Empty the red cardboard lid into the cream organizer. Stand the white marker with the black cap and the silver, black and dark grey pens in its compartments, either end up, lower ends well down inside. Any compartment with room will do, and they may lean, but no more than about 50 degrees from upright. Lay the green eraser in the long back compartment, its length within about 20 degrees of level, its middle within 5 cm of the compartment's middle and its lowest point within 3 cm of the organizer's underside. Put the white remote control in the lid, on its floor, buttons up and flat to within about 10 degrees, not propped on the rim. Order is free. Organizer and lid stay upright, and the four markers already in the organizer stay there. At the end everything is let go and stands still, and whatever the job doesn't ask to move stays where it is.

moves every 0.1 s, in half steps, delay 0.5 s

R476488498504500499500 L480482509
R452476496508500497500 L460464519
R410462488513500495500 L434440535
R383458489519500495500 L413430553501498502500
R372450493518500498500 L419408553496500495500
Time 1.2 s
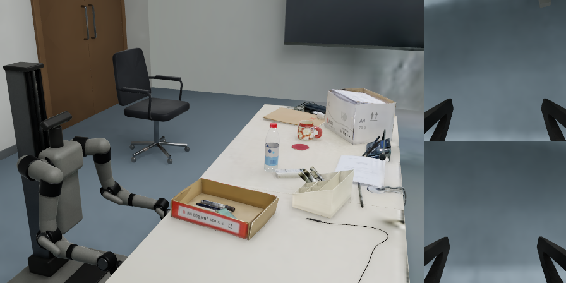C520 R433815628565566462467479408089e325761678 L484813762575565488467521408089e368760791

R377450500519498500500 L432400546491500493500e426508535
R389436504516494503500 L455388535484502491500e446506522
R393428505512492509500 L471380525478504487500
R406414511509488512500 L481372524479504482500
R412410510507488514500 L483374523479504482500
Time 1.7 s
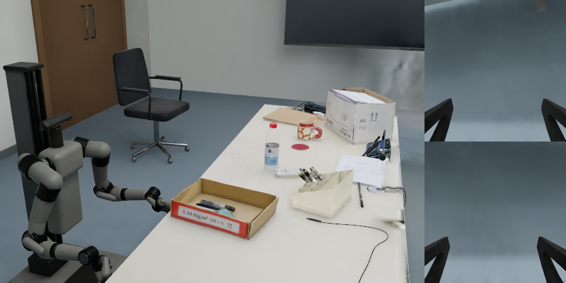C520 R415803624568566468465490407089e309763678 L472797768577563487468520408089e357763799

R417406511505488515500 L483382519477504485500
R417406513505486515500 L487380528484504485500e510404641
R416414509500486519500e428410443 L490410520490504489500
R422424509502488518500 L491450510496502495500
R445454513507490514500 L490490502
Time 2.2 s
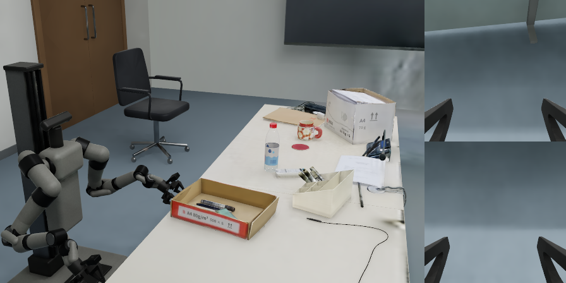C520 R385780623566573479470499404089e287757676 L463763777584548474467506406089e347761809

R462468507505494509500 L497496503
R483490511504496505500 L499502503
R491502505e488484496 L499502503
R498508505e492488496 L498504501
R497504499 L497504499
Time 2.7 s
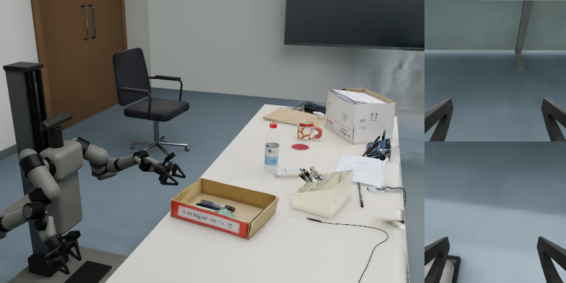C520 R368758623560579485478498402089e274742666 L461743782587537468466499406089e348748828

hold
hold
hold
hold
R500486500e499484498 L498486501e498486501
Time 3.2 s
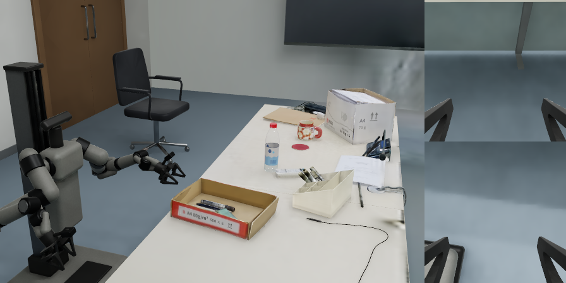C520 R364756625558581489481501402089e271737665 L461743782587537468466499406089e348747829

R501472502e499470498 L500472500e498472501
R499466496e499462504 L499462498e497462497
R497464499e500458506 L499456498e496456495
R501456502e499456504 L498456494e497454497
R499460498e500456506 L501456496e496454495
R498460501e500454506 L501452497e496452495
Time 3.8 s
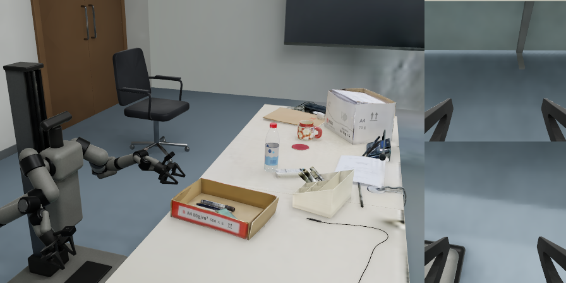C520 R364754625558581489481500402089e271736664 L461742782587538469467500406089e348746829

R501454502e500454506 L498454494e496454495
R499458498e500456506 L499456496e494454494
R500460500e501454508 L502452499e494452494
R501454502e500454506 L501452496e496452495
R499458496e501456508 L501456496e494454494
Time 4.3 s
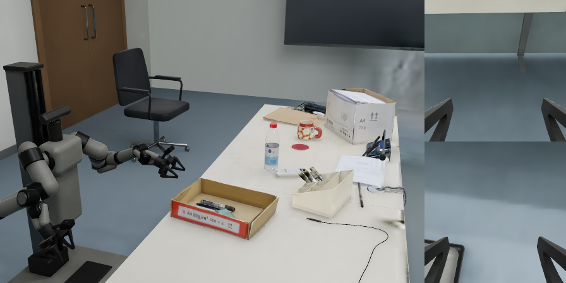C520 R364745625558581489481501402089e271727664 L461733782587538469467500406089e348737830

R497458499e502454510 L501452497e493450492
R499456504e501454508 L499454496e494452494
R503452503e501454504 L498452494e496454495
R501458497e501456504 L501454496e496454495
R499458498e500454506 L501452497e496452495
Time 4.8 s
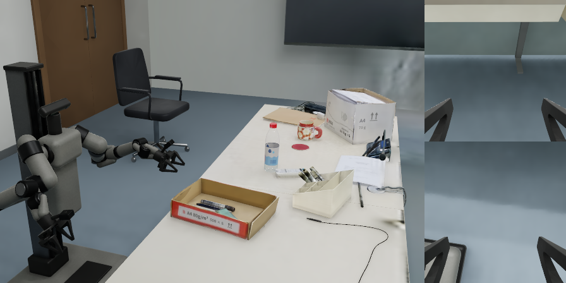C520 R364737624558581488481499402089e271719663 L461725782587538469467500406089e348730830

R501452502e501454504 L498454494e496454495
R499458496e502456506 L499456498e494454494
R500460500e501456508 L502452499e494452494
R501456504e500454506 L499452496e496452495
R499458498e501456508 L501456496e494454494
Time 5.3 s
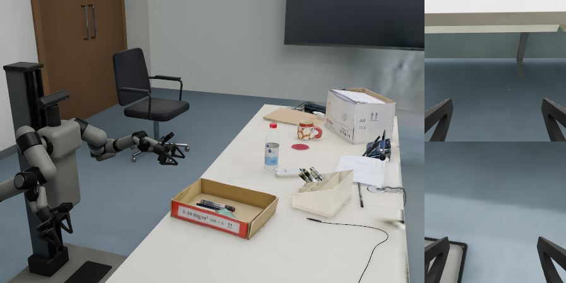C520 R364729625557581489481500402089e271710664 L461716783588538470467500406089e348720830

R497458499e502454510 L502452499e493450492
R501456502e501454508 L501452496e495452493
R503452501e501454502 L498454494e496454495
R501456497e501456504 L499456498e494456496
R499458498e500454506 L501452497e494452496
